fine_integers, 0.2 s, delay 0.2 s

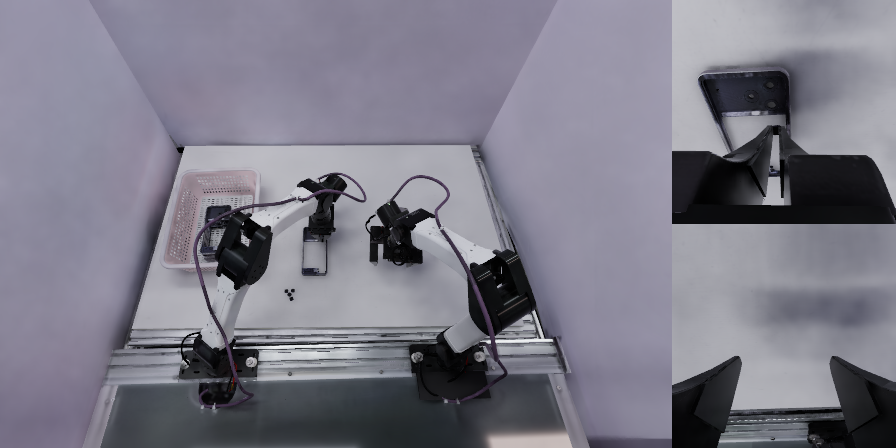R 259 -175 65, 26 -1 -96, -7 -100 -1, 91. L 364 28 34, 22 -3 -97, -5 -100 2, 9. Camera -158 5 961, 52 -2 -85, -3 -100 1
25902,-17542,6451,31081,-1129,4180,9116,36441,2840,3362,30914,-764,3487,894

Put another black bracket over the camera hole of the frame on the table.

25924,-17529,6475,31067,-1151,4192,9156,37011,3116,4174,31176,-197,3923,0
